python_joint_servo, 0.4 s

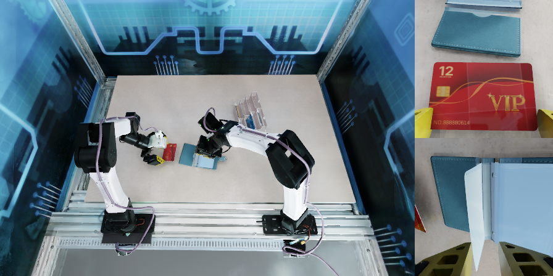R joints 44 111 75 -33 -16 57, 274 31 59, 5 44 -90, -15 -88 -44, 22. L joints 2 111 60 -45 45 98, 300 199 27, -5 -70 -71, -100 8 -1, 84. Camera -159 -6 953, 50 1 -87, 1 -100 -1
right.servo_j([0.776, 1.933, 1.308, -0.579, -0.278, 0.991])
right.gripper.move(0.022)
left.servo_j([0.033, 1.932, 1.049, -0.777, 0.790, 1.715])
left.gripper.move(0.084)

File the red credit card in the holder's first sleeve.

right.servo_j([0.785, 1.945, 1.301, -0.536, -0.278, 0.991])
left.gripper.move(0.074)
